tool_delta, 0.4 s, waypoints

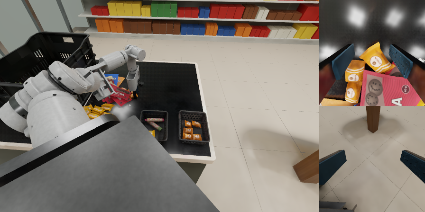R 658 775 -64, 56 68 47, 64 0 -76, 94. L -159 694 783, 1 100 0, -8 0 -100, 59. Base. Head 52 46. Camera 711, 0 72 69, 100 0 0

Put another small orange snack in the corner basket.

R500500500 L496508502500500499499 B500500500
